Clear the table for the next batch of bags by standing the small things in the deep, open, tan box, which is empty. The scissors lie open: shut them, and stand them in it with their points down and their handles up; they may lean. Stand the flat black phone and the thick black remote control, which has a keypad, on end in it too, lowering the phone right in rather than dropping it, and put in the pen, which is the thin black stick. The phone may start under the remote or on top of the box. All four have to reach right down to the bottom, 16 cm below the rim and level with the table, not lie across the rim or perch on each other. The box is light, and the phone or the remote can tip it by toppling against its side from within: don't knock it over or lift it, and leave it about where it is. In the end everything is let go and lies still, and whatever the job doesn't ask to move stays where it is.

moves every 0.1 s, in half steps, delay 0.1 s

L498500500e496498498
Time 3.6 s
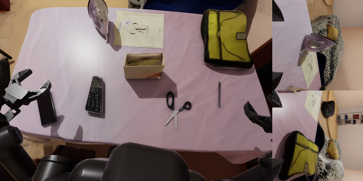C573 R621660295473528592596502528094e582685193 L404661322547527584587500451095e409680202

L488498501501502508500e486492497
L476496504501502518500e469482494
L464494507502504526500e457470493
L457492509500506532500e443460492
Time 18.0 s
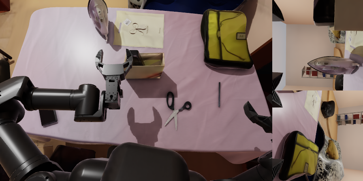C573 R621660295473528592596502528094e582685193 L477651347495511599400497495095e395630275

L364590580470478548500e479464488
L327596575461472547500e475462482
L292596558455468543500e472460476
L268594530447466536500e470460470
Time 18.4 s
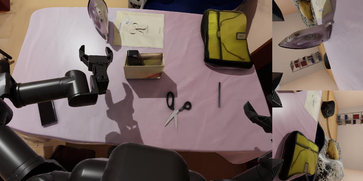C573 R621660295473528592596502528094e582685193 L447672361473531591409461486095e391623271

L253588497440462527500e467462466
L258578458439460511500e469466464
L280566422439458495500e469468460
L312556394443458482500e471474458
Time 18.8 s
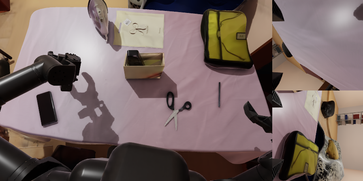C573 R621660295473528592596502528094e582685193 L399692356448562559419443487095e384616264

L355542381448460470500e473480460
L398532375455460459500e477488460
L437518382464464453500e479492461
L472506398472468450500e481496463
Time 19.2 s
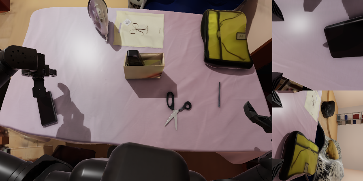C573 R621660295473528592596502528094e582685193 L374702330457589516410460483095e379612256

L496494416480472449500e484500469
L509488437489478455500e486500473
L513484455493482462500e490502477
L514484471496488472500e493502484
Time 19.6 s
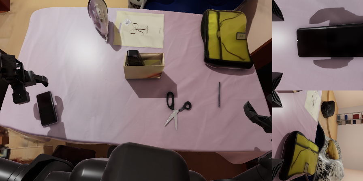C573 R621660295473528592596502528094e582685193 L375701313490600498405490470095e376612250

L505490486499492484500e495502490
L502496496500498494500e498500496
hold
hold
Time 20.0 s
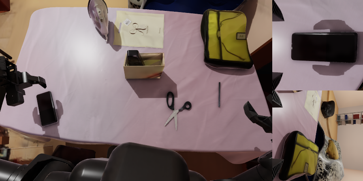C573 R621660295473528592596502528094e582685193 L377700310501600496406500466095e375612248

hold
hold
L500518498
L500536498
L502556494500498500500
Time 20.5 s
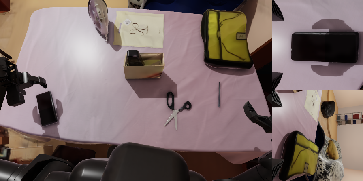C573 R621660295473528592596502528094e582685193 L377702310501600497406500466095e375613248

L504568494
L503562492
L501550492
L502532496
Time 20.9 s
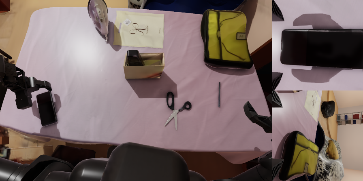C573 R621660295473528592596502528094e582685193 L377713310501600497406500465095e375614249

L500520494
L500508498500500500460
L500504500500500500460
L502502500500500500460
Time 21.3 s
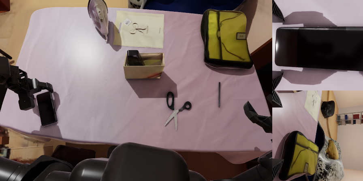C573 R621660295473528592596502528094e582685193 L377717309501600497406500465085e376615250

L500500500500500500460
L500502500500500500460
L500502498500500500460
L500488500506500504490
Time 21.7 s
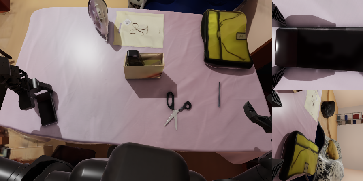C573 R621660295473528592596502528094e582685193 L377717309501600497406500465078e375615249

L500476500512500505490
L502454504527500508490
L505438510537500509490
L511432513541502509490
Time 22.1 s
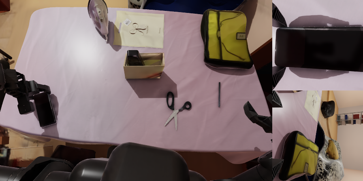C573 R621660295473528592596502528094e582685193 L376712308495600508406498465078e372620237

L509430515543502511490
L507430512543500511490
L505432510541500511490
L505434510541500513490
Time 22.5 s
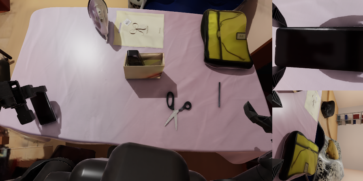C573 R621660295473528592596502528094e582685193 L376699310486592536406500465078e372634215

L503436508541500513490
L504440506541502513490
L502440506541502513490
L504464504523500506490
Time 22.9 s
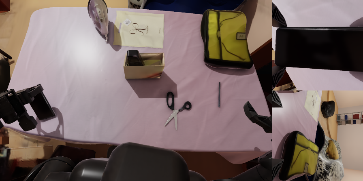C573 R621660295473528592596502528094e582685193 L376688311478577560406500466078e378646201

L502484502508500501490
L498494502
L500496502
L500496502
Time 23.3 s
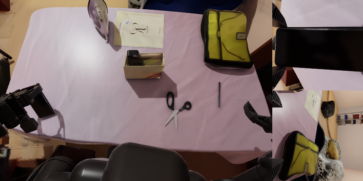C573 R621660295473528592596502528094e582685193 L377685311477572565406501466078e381650197

L498496502
hold
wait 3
L515484507504500500490
L529468514510502499490
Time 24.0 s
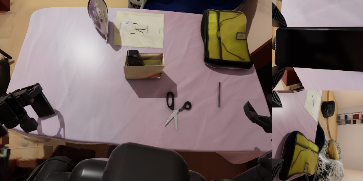C573 R621660295473528592596502528094e582685193 L377684312477572566406501466078e381650197

L554444526518506499490
L571428533524508500490
L587426536526510498490
L593436533526510496490
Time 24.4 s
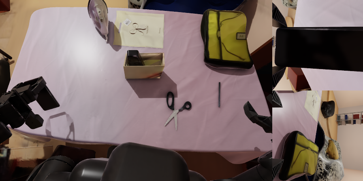C573 R621660295473528592596502528094e582685193 L388672317480562576405506470078e382652198

L584452528522508496490
L574464521518506497490
L568470519516506497490
L545482511510504499490
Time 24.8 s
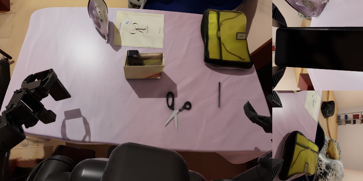C573 R621660295473528592596502528094e582685193 L404662323485550585404512476078e383656201

L547484511508504497490
L557478516512504497490
L571474517514508497490
L549484510508506497490
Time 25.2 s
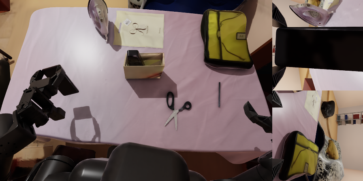C573 R621660295473528592596502528094e582685193 L414658326488544589403516479078e384658205

L549484508508506499490
L559478512510504499490
L575474512512508497490
L551484508508506497490
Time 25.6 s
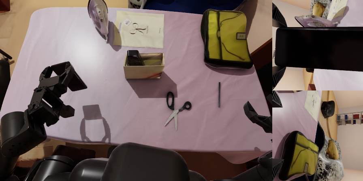C573 R621660295473528592596502528094e582685193 L425654328491538592403518483078e383659210

L549484506508506497490
L561478507510506499490
L575474506510508497490
L550484504506506498490
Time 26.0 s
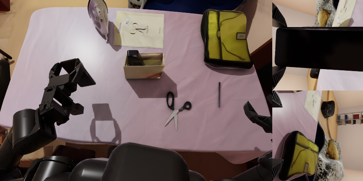C573 R621660295473528592596502528094e582685193 L436650330495532595403521488078e383659216

L548480504506506500490
L558474504508506501490e508506554
L574468502510510499490e513510563
L550478502508506499490
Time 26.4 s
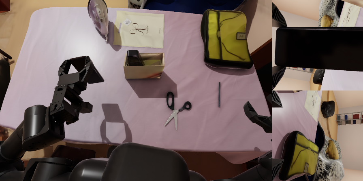C573 R621660295473528592596502528094e582685193 L447645331499527596403522493078e383659226

L548478500508506501490
L558472500508506501490
L570464499510508501490
L548474500506506500490
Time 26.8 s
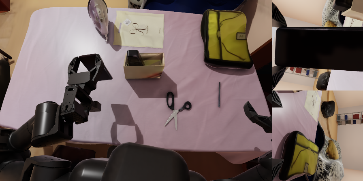C573 R621660295473528592596502528094e582685193 L458641331502522598402522497078e387661237

L548476502506506502490
L558470504508506503490
L570464503510508503490
L546474501506504504490
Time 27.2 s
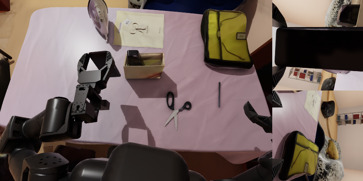C573 R621660295473528592596502528094e582685193 L469635331506517598402520502078e395664248

L544476505506504506490
L557470510509504507490
L567464513509504507490
L545476509506502504490
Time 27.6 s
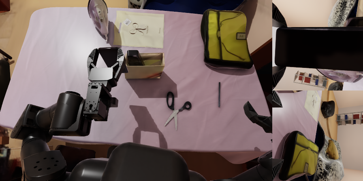C573 R621660295473528592596502528094e582685193 L479630333508513599401516506078e405665260

L543476513506500506490
L554474520507498510490
L562468523509500509490
L543478517507500508490
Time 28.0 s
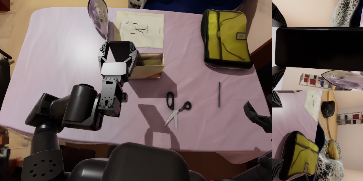C573 R621660295473528592596502528094e582685193 L489624336507508599401511506078e416664270

L533484516503500508490
L529484516503498508490e548498520
L529484516504498506490e547502516
L523488512
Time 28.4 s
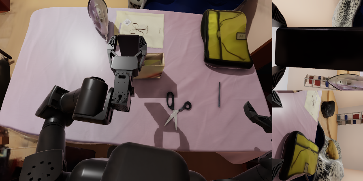C573 R621660295473528592596502528094e582685193 L496621339506506600400505505078e426662276

L519490511502498504490
L515492509
L513494507502500504490
L510494505
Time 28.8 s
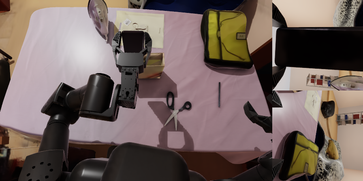C573 R621660295473528592596502528094e582685193 L499619341504504600400503504078e431661278

L510494505e518502503
L510496505502498502490e520502502
L510496505
L508498501
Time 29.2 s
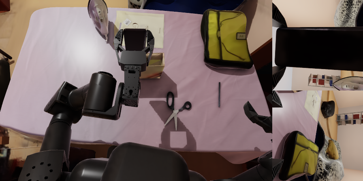C573 R621660295473528592596502528094e582685193 L501618343504503600400502504078e433661279

hold
hold
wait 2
L500520498
L498538496
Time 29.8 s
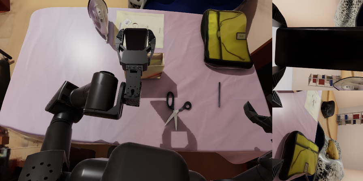C573 R621660295473528592596502528094e582685193 L502618343504503600400502503078e433661278

L500564496
L500574498
L502558498
L500558496e487534463
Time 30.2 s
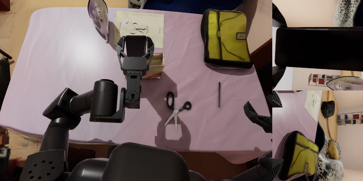C573 R621660295473528592596502528094e582685193 L502629343503503600400502503078e429667273

L498564498e483538455
L500568498
L500566498
L498570498
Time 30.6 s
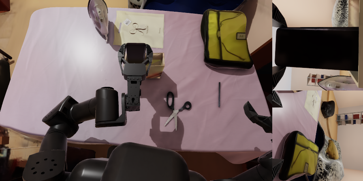C573 R621660295473528592596502528094e582685193 L502639342504502600400502503078e426673265

L498582498
L498582498
L498582498
L498582498
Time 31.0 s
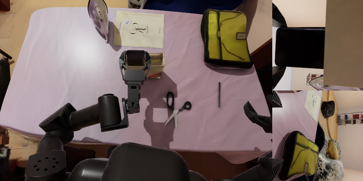C573 R621660295473528592596502528094e582685193 L501654342503502600400502503078e421676258

L498578498
L498572498
L498550498
L498532498
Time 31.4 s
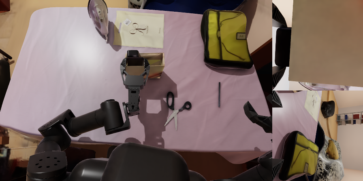C573 R621660295473528592596502528094e582685193 L501668342504503600400502503078e419678253

L498512500500502502518
L498506500498502502518
L498502500500500500516e503506492
L500500500500500500509e505506492
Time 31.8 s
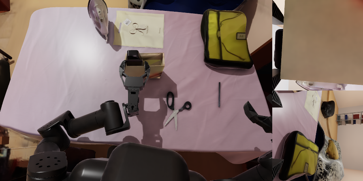C573 R621660295473528592596502528094e582685193 L501670342504503600400501504089e418679252

L502506498
L500504498
hold
hold
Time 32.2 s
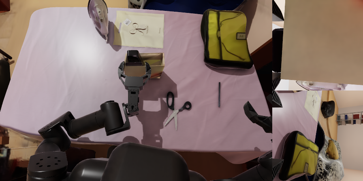C573 R621660295473528592596502528094e582685193 L501670342504503600400501504095e418679251

L499464486
L500428474
L460414473
L422426476
L412422483
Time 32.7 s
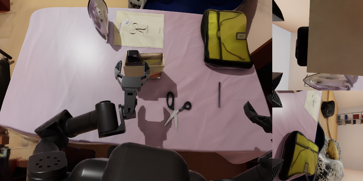C573 R621660295473528592596502528094e582685193 L496658338505504600400501505095e415677253

L433410485
L463436493
L486472499
hold
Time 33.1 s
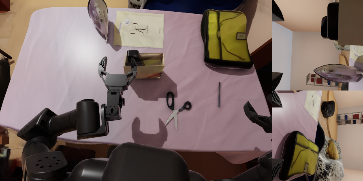C573 R621660295473528592596502528094e582685193 L485646335504503600400501504095e405671253

hold
L470504504498492500500e487496491
L401512511498476498500e452480470
L332512513498460498500e416458448
L306506505498454502500e405438439
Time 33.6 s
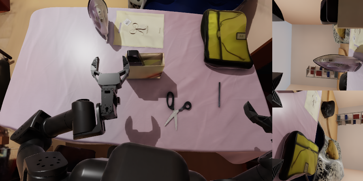C573 R621660295473528592596502528094e582685193 L471647337493505600400502493095e399668249

L333490495502460502500e418434448
L395486490502476502500e447450466
L459494493500492502500e479478484
L490500497
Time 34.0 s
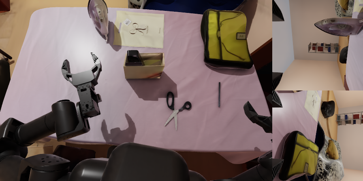C573 R621660295473528592596502528094e582685193 L443646336470504595405501470095e385657241

L500502500
hold
hold
Re502500498
R500500504e504498496
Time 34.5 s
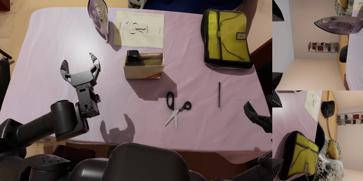C573 R621660295473528592596502528094e583685193 L442646336470504595405501470095e385657240

R503500510500502498500e509494491
R503500516500504496500e515492485
R503500518500504496500e519490481
R500500520500504496500e522486478
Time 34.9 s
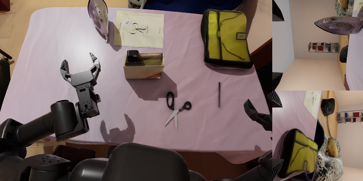C573 R621660297476528593597500525094e585684191 L442646336470504595405501470095e385657240

R500502524500504496500e524484474
R498506526500506496500e528480474
R496510526498508498500e530478472
R492516525496506498500e532474472
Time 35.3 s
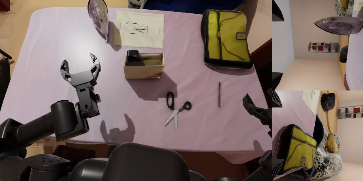C573 R622660302481528594598498520094e590680186 L442646336470504595405501470095e385657240

R490518525494506498500e536470473
R490524523492508501500e536468473
R487532519490510503500e536466473
R487542515488512503500e534464473
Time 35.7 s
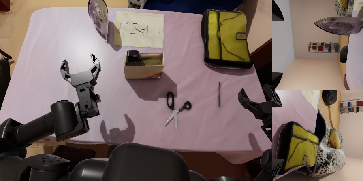C573 R620663308487531594599498514094e597674181 L442646336470504595405501470095e385657240

R485548509486512503500e534464475
R482552503484512503500e533462479
R484556497482512503500e533462481
R483560491480512503500e533462485
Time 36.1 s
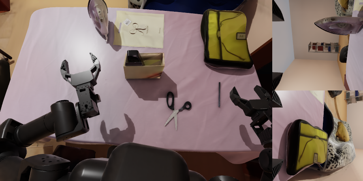C573 R617672310496540592600501504094e604667176 L442646336470504595405501470095e385657240

R485564483478512504500e529462488
R486564477478512502500e527464490
R488562473478512502500e525466492
R488560469478512502500e524468496
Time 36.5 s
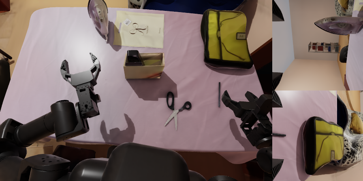C573 R615684306503553585600503494094e610660174 L442646336470504595405501470095e385657240

R491556467478510500500e522472498
R492550469480508500500e518474501
R494542470482508499500e516478501
R494534472484506499500e512482501
